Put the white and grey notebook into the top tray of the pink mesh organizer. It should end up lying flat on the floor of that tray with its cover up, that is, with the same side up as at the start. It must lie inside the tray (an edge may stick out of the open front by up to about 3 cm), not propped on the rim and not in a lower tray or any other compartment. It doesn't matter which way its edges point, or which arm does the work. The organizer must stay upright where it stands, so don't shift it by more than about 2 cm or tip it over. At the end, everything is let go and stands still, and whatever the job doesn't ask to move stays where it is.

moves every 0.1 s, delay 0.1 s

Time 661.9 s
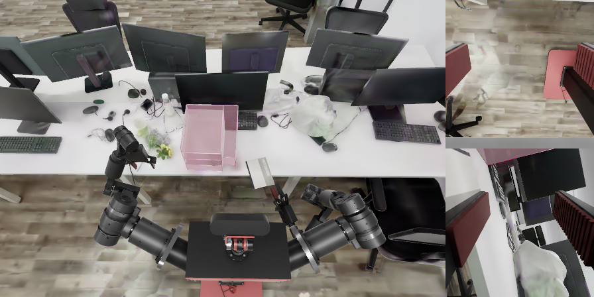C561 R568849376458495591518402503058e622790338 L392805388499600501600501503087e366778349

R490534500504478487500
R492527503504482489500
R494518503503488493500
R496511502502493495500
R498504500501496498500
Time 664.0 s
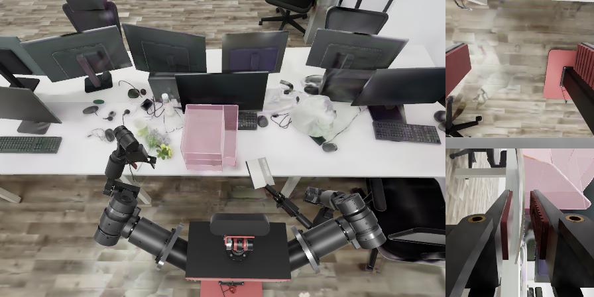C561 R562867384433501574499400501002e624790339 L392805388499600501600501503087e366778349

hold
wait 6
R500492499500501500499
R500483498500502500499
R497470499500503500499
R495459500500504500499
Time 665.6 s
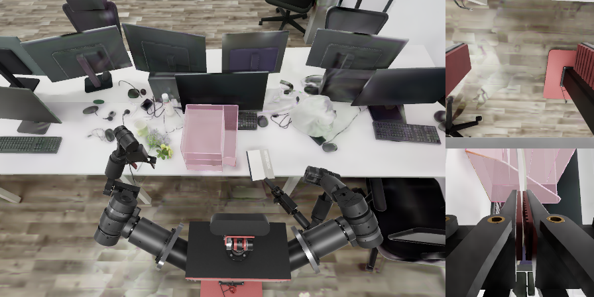C561 R555831384443500582499400500002e621773360 L392805388499600501600501503087e366778349

R489454503499505501499e498480515
R493469502499503501499
R495480501
R498491500
R500496500
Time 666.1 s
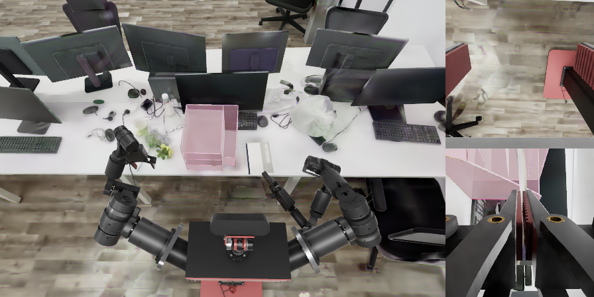C561 R552816385447501585499400501002e620765366 L392805388499600501600501503087e366778349

R500499501
hold
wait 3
R499494504501501501499
R497488509
R494477517502502501499
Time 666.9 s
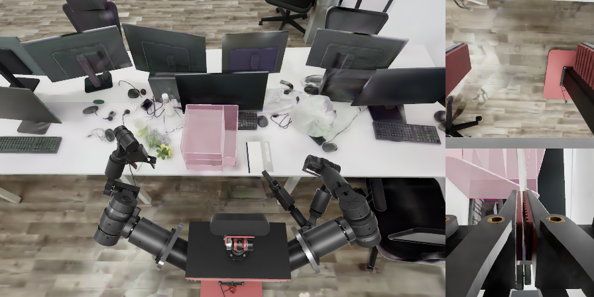C561 R551814387448500585500400500002e619763367 L392805388499600501600501503087e366778349

R492469523503503502499
R486461528504504503499
R482458531505504503499
R472461528504503502499
R464468523503503501499
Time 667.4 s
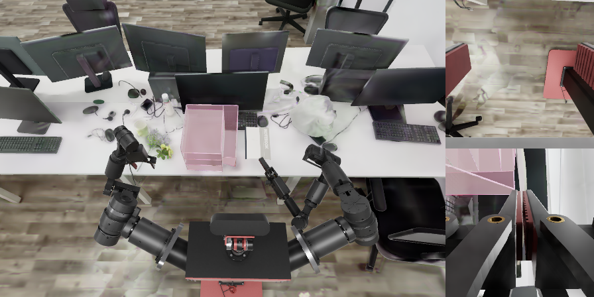C561 R544796401454493588502400493002e615753373 L392805388499600501600501503087e366778349

R453477515500501501499
R446485509
R438491504498500500499e461496497
R435495501498500500499e458501493
R432497499498500500499
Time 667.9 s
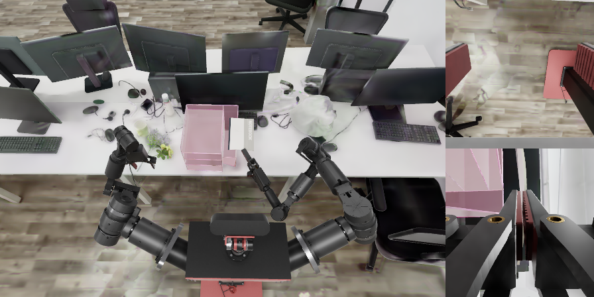C561 R516789407455495589502400495002e601748373 L392805388499600501600501503087e366778349

R431497499498500499499
R432497499497500499499
R433497499
R439498499498500500499
R446499498e473511481
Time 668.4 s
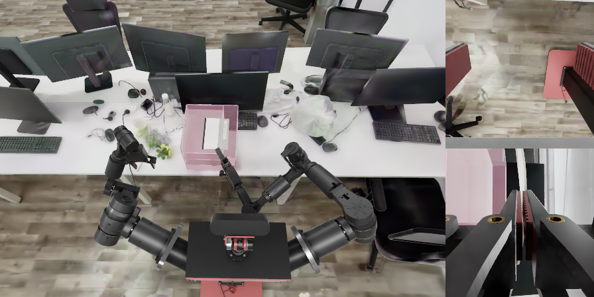C561 R483789408455499589500400498002e582751367 L392805388499600501600501503087e366778349

R461506498498500500499e483515482
R472513499
R483519499
R489524499
R495529499
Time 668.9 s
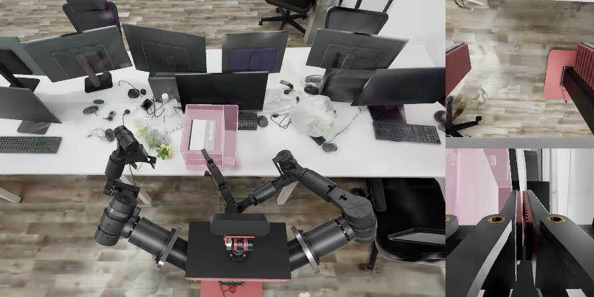C561 R469794408455499590500400500002e573757358 L392805388499600501600501503087e366778349

R498532499e505526484
R500525499e507524486
R502520499
R501511499
R499503499
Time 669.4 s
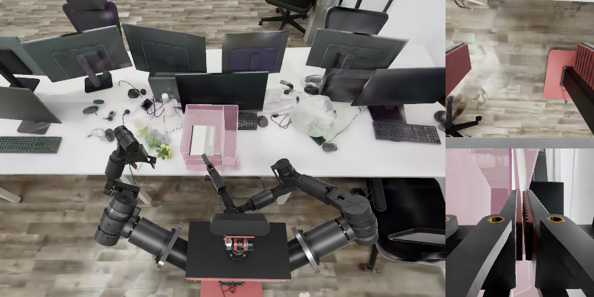C561 R469806408455500590500400500002e574765353 L392805388499600501600501503087e366778349

hold
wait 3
R500504502
R500507504
R500504504500500499527
R500502501500500500527e504504500
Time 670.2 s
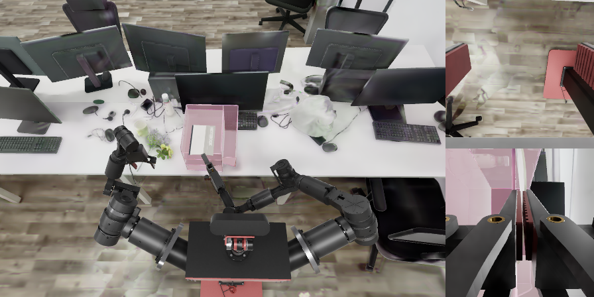C561 R469807409455500589500400500005e573766352 L392805388499600501600501503087e366778349

R500500500500500500522e504504499
R501501500500500500505
hold
hold
hold
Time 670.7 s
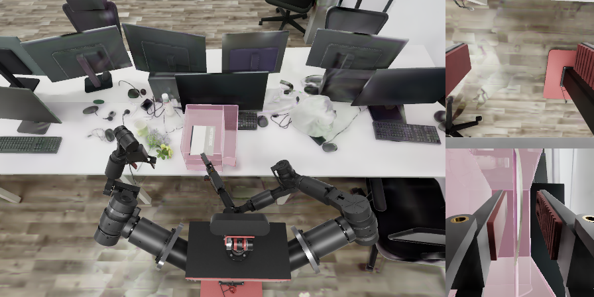C561 R468807409455500589500400499027e574767352 L392805388499600501600501503087e366778349

R505500493
R510500486
R516499478
R520499473
R517500478e516514497
R512500484e515514496
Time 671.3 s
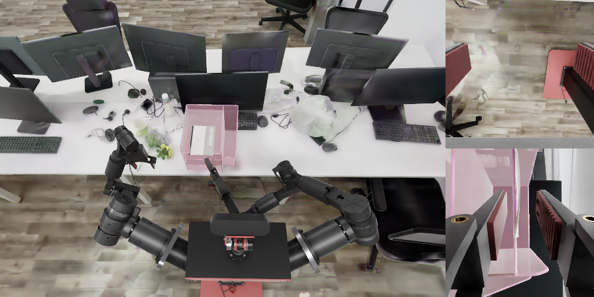C561 R475806398454499589500400499027e577769352 L392805388499600501600501503087e366778349

R507501493
R502501498
hold
hold
hold
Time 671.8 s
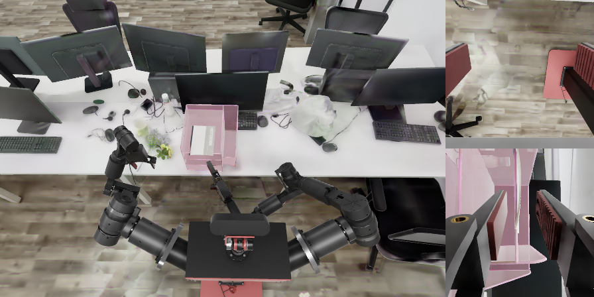C561 R476807396454500589500400500027e580772351 L392805388499600501600501503087e366778349

hold
hold
hold
hold
hold
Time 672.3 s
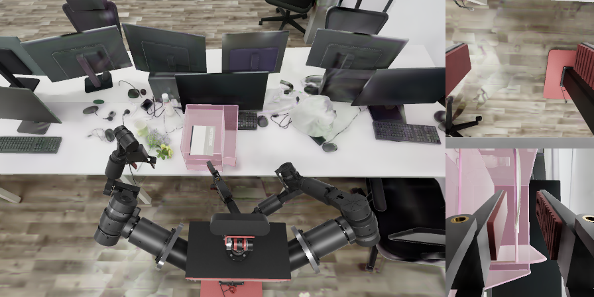C561 R476807396454500589500400500027e580772351 L392805388499600501600501503087e366778349

hold
hold
hold
hold
hold
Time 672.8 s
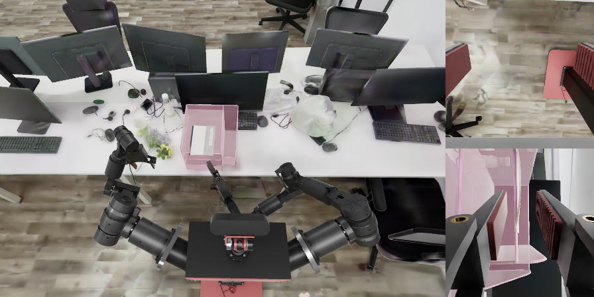C561 R476807396454500589500400500027e580772351 L392805388499600501600501503087e366778349

done
